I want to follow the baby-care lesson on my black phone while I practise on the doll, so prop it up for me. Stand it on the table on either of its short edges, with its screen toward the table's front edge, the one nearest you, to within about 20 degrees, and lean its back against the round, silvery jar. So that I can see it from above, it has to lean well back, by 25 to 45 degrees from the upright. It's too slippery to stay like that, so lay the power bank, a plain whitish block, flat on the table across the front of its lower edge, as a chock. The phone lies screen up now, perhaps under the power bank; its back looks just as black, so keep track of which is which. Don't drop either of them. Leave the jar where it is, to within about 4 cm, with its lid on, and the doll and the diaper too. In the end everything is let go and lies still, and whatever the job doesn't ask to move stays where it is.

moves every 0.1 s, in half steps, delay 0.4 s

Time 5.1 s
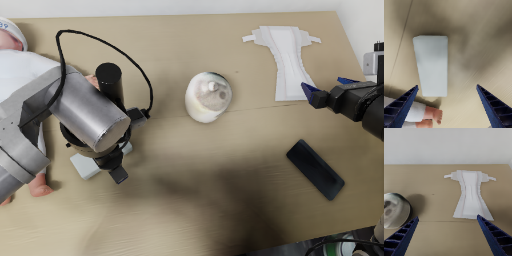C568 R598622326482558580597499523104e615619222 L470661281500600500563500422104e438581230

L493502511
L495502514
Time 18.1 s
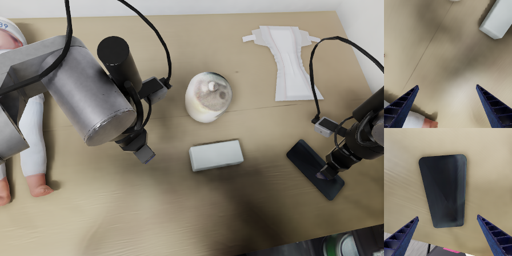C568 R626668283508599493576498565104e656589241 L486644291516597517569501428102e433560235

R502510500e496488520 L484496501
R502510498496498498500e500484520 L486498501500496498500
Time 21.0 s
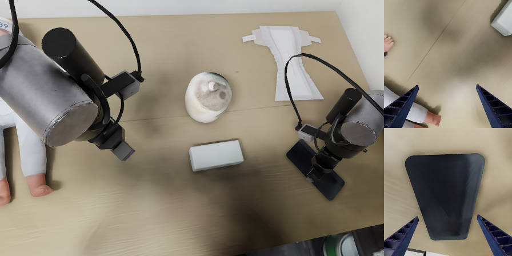C568 R627680282515598484574500567104e652587252 L476642291517597519575500433102e430555228

hold
R500498500
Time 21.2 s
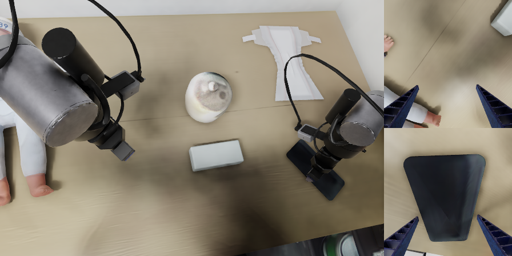C568 R627681282515598484574500567104e651587252 L476642291517597519575500433102e430555228

hold
hold
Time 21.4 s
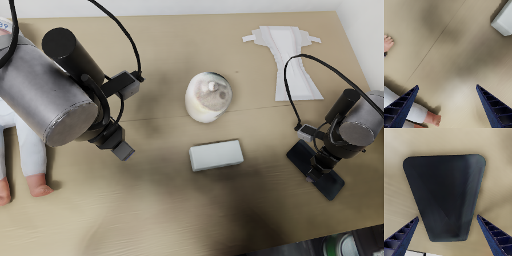C568 R627681282515598484574500567104e651587252 L476642291517597519575500433102e430555228

hold
R500500500500500500460
R500500500500500500460
R500500500500500500460
R500500500500500500460
R500500500500500500460
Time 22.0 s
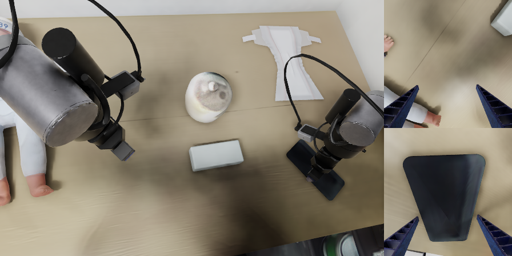C568 R627681282515598484574500567097e651587252 L476642291517597519575500433102e430555228

R500500500500500500460
hold
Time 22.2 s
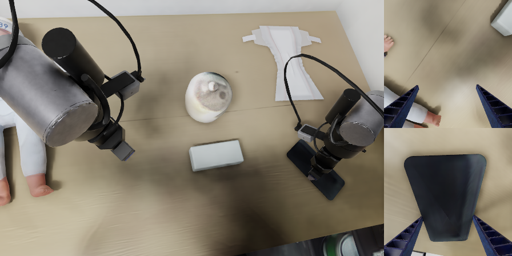C568 R627681282515598484574500567089e652587252 L476642291517597519575500433102e430555228

hold
hold
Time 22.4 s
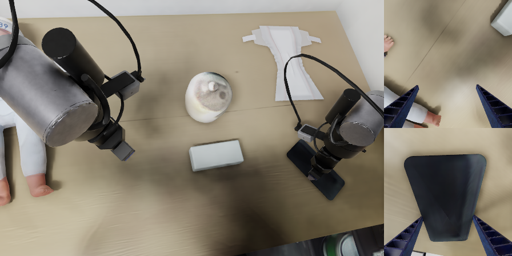C568 R627681282515598484574500567089e652587252 L476642291517597519575500433102e430555228

hold
R498462500502502500490
R496426502504502502490
R475406516515506507490
R454406522525512512490
R440434523525510514490
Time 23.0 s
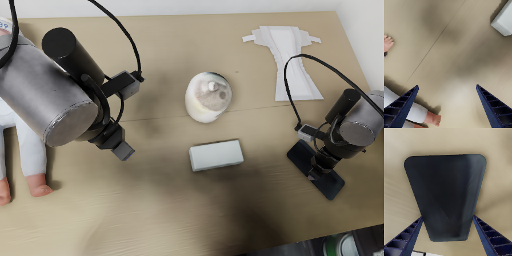C568 R627680282515598483574500567089e652586252 L476642291517597519575500433102e430555228

R436462523521508512490
R434474525519508510490
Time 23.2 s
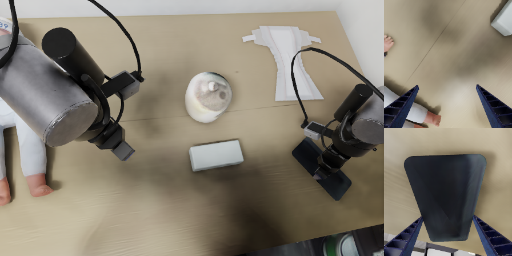C568 R627671282514598486576499565089e655582251 L476642291517597519575500433102e430555228

R432478527519508510490e487500517
R429482528519508510490e484502521
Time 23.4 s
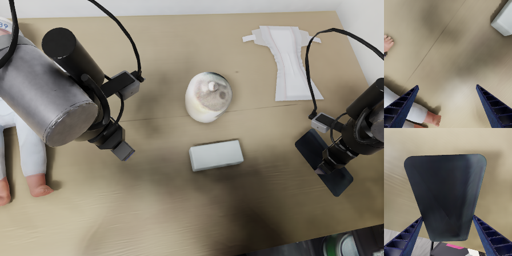C568 R621663285509599494579497561089e658579250 L476642291517597519575500433102e430555228

R430486526517508509490
R428486526517508511490
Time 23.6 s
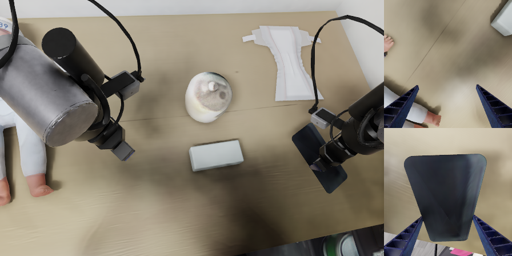C568 R615660287505600501581495558089e658579250 L476642291517597519575500433102e430555228

R428486526519508510490
R428486526519508510490
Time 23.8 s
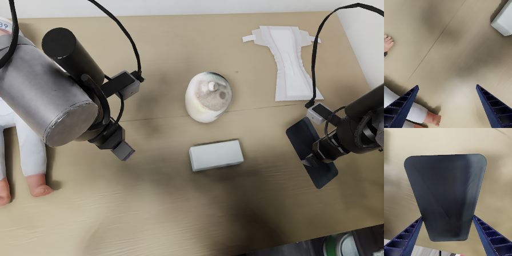C568 R609658290502600508584494555089e657579252 L476642291517597519575500433102e430555228

R428486524519508510490
R430486526519508510490
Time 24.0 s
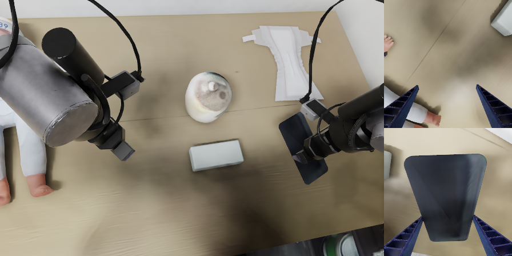C568 R602656292499599514586494551089e654581253 L476642291517597519575500433102e430555228

R428486524517508509490
R430484526519508510490
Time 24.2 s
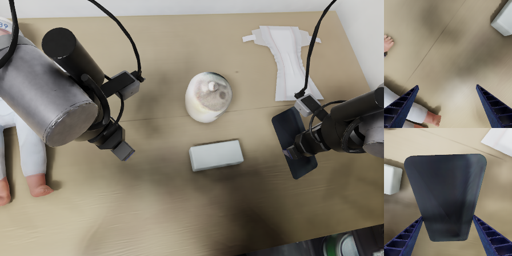C568 R594655295496598521588493547089e652583255 L476642291517597519575500433102e430555228

R428484526519508510490e460514521
R428486524517508509490e458512523
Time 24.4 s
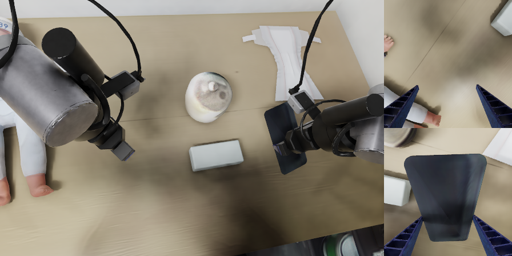C568 R588654298494596528590493544089e648586256 L476642291517597519575500433102e430555228

R430486526519508510490
R432486527519510510490
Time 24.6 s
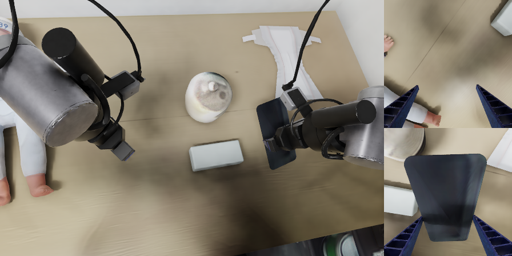C568 R581653300492594534591493540089e644588258 L476642291517597519575500433102e430555228

R430486524517508509490
R430486524519508510490
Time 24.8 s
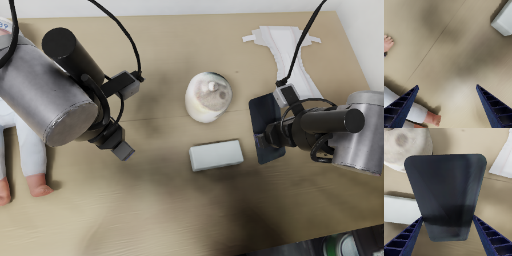C568 R573651303490591540593494536089e640590260 L476642291517597519575500433102e430555228

R434486525519510510490
R440490521515508507490
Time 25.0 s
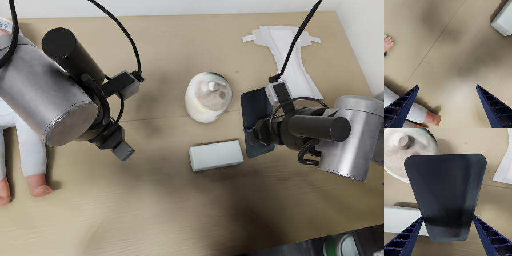C568 R566650305489588547594494533089e635592261 L476642291517597519575500433102e430555228

R459492517510504505490
R469500514510504505490
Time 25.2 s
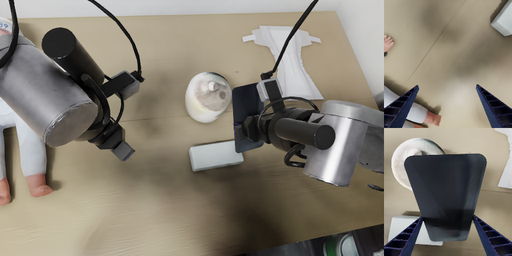C568 R559649308488584553596496529089e629594262 L476642291517597519575500433102e430555228

R469504514510506505490
R471508508508504505490e476502504
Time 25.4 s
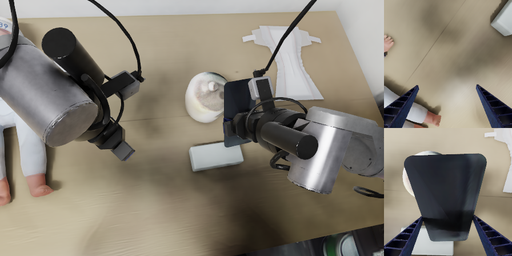C568 R553648310487580559597497526089e624596263 L476642291517597519575500433102e430555228

R477506508508502503490e484498505
R481502510506502502490
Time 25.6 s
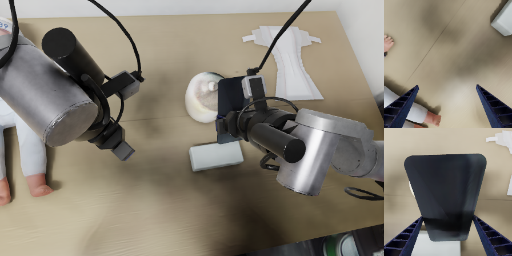C568 R549648312487578562597498524089e620597263 L476642291517597519575500433102e430555228

R483500507504502502490
R485498509506502502490
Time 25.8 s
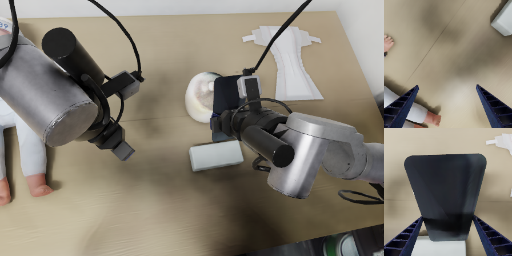C568 R546649313487576564598499522089e618598263 L476642291517597519575500433102e430555228

R485500507
R486502505504500502490
